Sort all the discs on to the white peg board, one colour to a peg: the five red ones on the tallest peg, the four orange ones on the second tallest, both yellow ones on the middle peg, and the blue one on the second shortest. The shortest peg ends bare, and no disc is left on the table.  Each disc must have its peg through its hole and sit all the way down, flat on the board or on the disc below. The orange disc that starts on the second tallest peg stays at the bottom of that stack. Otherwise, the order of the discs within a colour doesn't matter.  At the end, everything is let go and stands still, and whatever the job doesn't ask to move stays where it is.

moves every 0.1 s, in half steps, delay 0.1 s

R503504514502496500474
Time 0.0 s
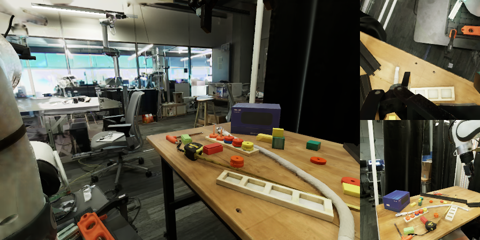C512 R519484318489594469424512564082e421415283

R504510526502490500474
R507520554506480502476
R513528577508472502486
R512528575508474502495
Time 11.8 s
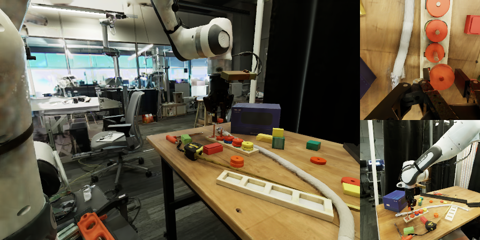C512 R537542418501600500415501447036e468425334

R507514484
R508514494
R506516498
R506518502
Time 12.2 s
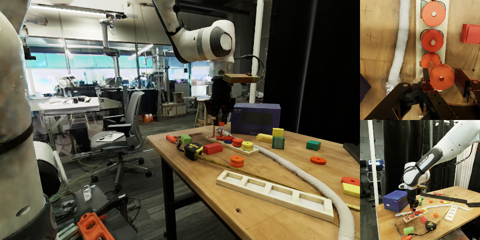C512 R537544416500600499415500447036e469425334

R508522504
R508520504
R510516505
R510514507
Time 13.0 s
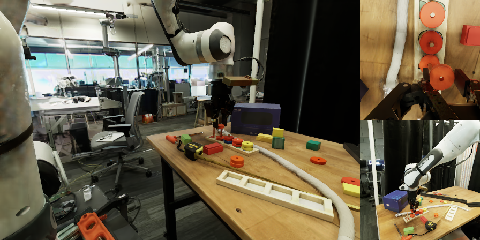C512 R537546415500600500416500446036e469426334

R508508506
R506504506
R504500506
R504496508
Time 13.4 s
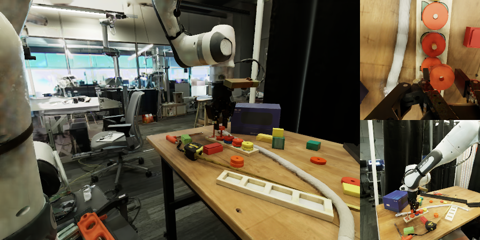C512 R538547415501600500416500446036e470426334

R502496506
R500498504
hold
R496500500
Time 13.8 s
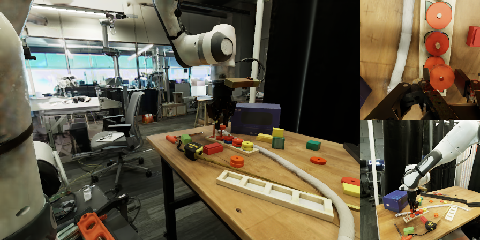C512 R539547416501600500416501446036e470426335

R496500500
R496498498
R496498498
R496498498
R496498498
R496498498
R498498498
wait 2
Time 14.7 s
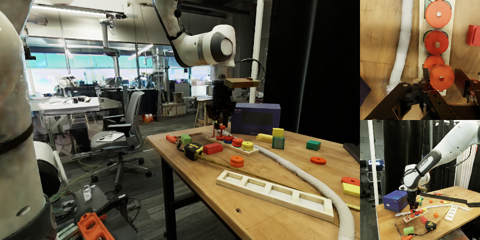C512 R538547416500600500416500446036e470427335

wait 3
R502504502
R504506506
R504506506
R504508506
R504508504
R504506504
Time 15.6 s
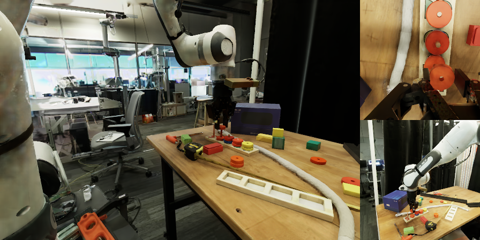C512 R538547417500600500416500446036e470427335

R504506504
R504506504
R502506502
R502504502
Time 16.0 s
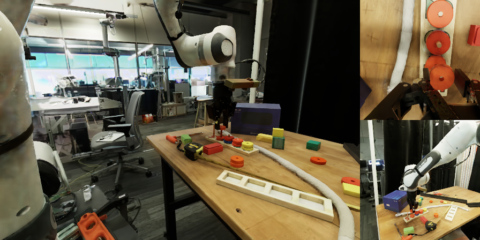C512 R539548417500600500416500446036e471427336

hold
R502502500
hold
hold
hold
R500502500
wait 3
R500502500
R500504500
hold
R502508502
R502512502
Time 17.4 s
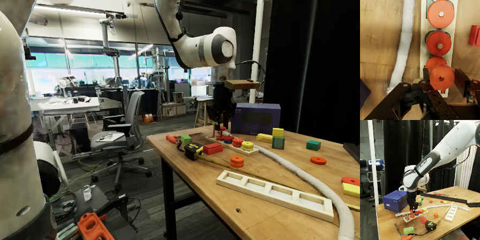C512 R539549417500600500416500446036e471428336

R502518502
R502520500
R502518500
R502516500
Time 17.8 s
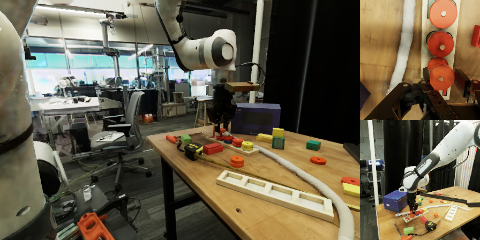C512 R539551417500600500416500446036e472429337

R502516500
R502514500
R502514498
R502516498
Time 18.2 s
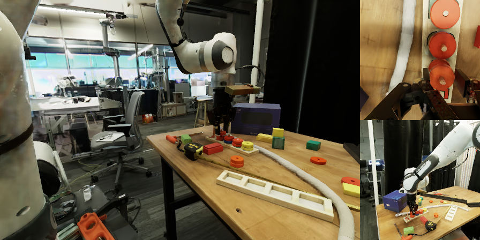C512 R539553417500600500416500446036e472429338

R500514498
R500512496
R498512496
R498508496
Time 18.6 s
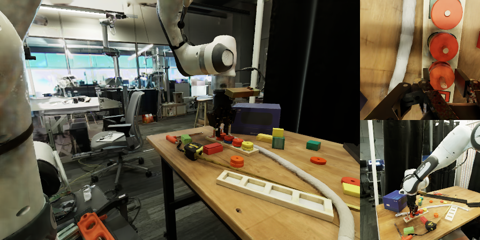C512 R539555417500600500416500446036e473430338

R498504496
R498502496
R498500496
R498500496
R498500496
R498500496
R498500494
R498500494
R498500494500498500521
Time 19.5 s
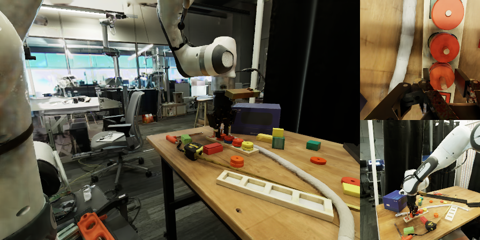C512 R539556417500600500416500446036e473430339

R498500494500498500521
R498500494500500502521
R498498496500500502514
R498494502500500500506
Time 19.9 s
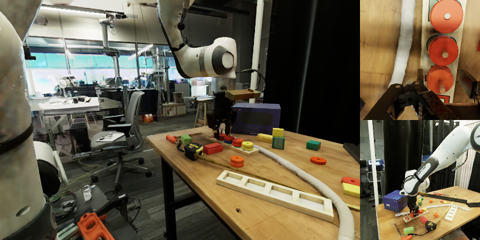C512 R540557416500600500416500446056e473430338

R496492506
R496492506
R496494504
R500496502
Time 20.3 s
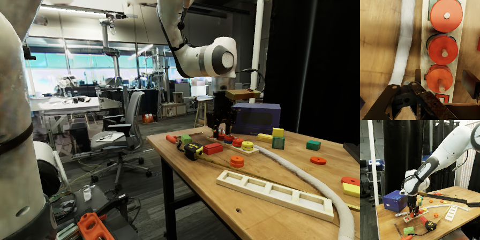C512 R539556417500600500416500446055e473430338

hold
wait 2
R498490496
R498478496
R511466479
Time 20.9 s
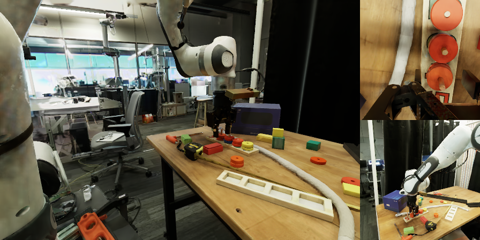C512 R539555417501600501416501446055e473429337

R522456461
R525474452498504502500
R523492451
R516510459
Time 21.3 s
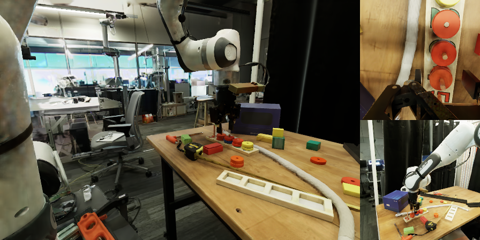C512 R543551414501600501415502447055e472428335

R506518468
R505518478
R503518486
R504520492
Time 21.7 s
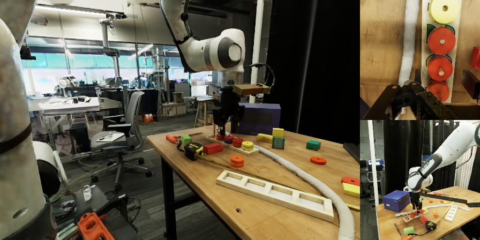C512 R544552409500600500415500448055e473428334

R504524496
R506524500
R508522502
R510518503
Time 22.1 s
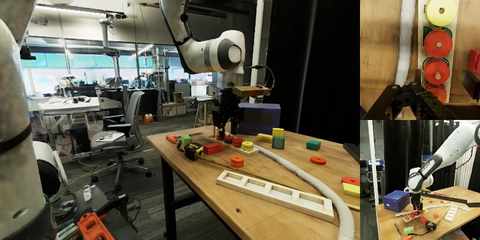C512 R543554409500600500415499448055e473428334

R510516503
R510514503
R508514504
R506510502
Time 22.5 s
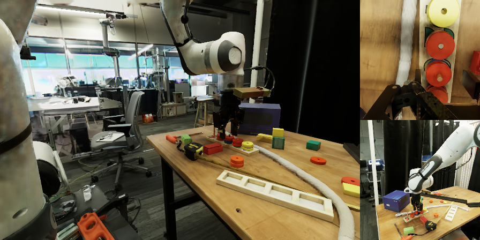C512 R544555409500600500415500447055e474428334

R504504504
R502500504
R500496504
R500496504
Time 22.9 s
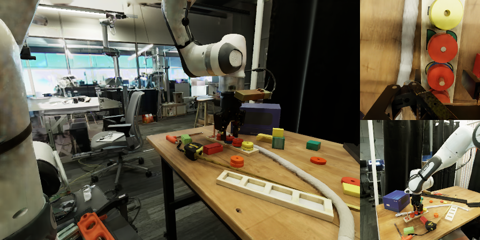C512 R544556409500600500415500447055e474429335

R500496504
R500496504
hold
hold
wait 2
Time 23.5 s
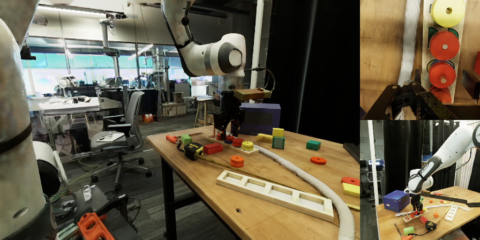C512 R545556409500600501415501447055e474429335

hold
R500500498498500500460
R500500498498500500460
R500500498498500500460
R500500498498500500460
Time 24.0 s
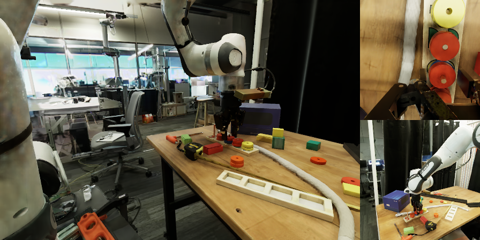C512 R545556409500600501415501447040e474429335

R500500498498500500464
R500500498498500500464
R500500498498500500464
hold
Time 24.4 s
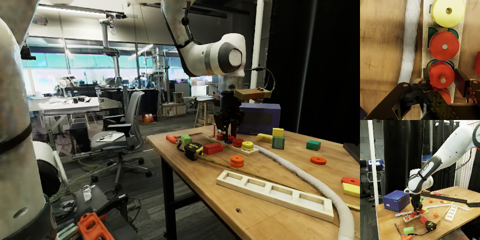C512 R544556409500600501415501447035e474429335

hold
hold
hold
R498490496
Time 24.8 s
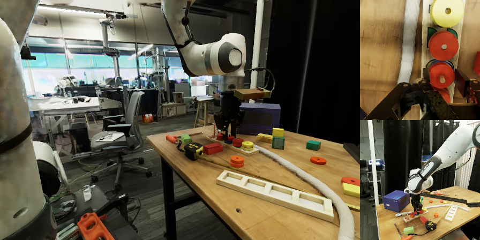C512 R544556409500600500415500447035e474429335

R496478492
R496460492
R494444492
R488426503
R481418513
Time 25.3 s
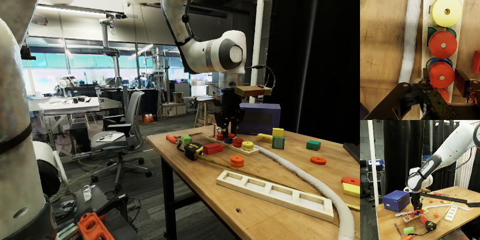C512 R545551409500600500416500446035e473428334

R464432536
R455450551
R449470557
R460484542
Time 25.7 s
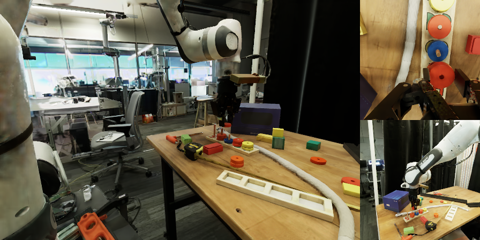C512 R540543416500600500416500446035e470426334

R468492536
R478498529
R482500529
R484502529
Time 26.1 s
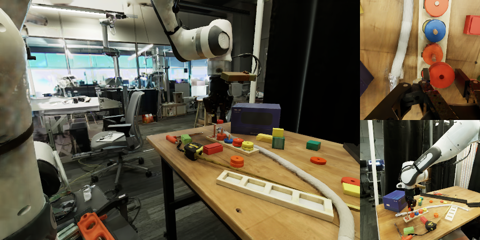C512 R536542421501600500416500446035e469426335

R484502527
R485502523
R491502517
R493506512
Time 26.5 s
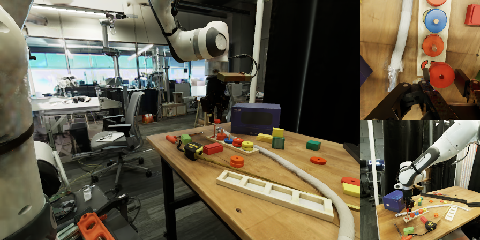C512 R534542424500600500416500446035e469427337

R495512510
R493516510
R495512510
R497508510
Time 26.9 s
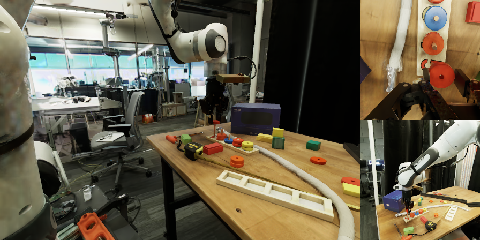C512 R533544424500600499416499446035e469428337

R499502510
R498500508
R498500508
R498500506
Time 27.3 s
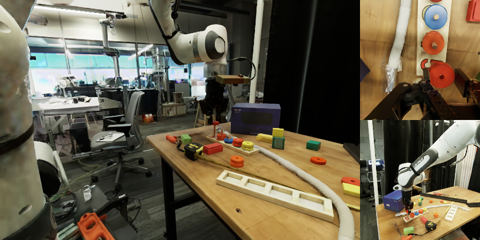C512 R533544425500600499416499446035e469428338

R500500504
hold
R504502502
R504502502
